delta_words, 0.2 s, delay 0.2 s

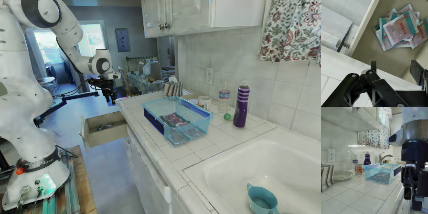R -367 358 1009, -6 99 9, -81 -10 58, 56. Camera 438, -3 38 92, 100 7 0

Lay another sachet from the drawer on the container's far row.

R right 14 up 9 away 2 ccw 1 tipright 2 open 1
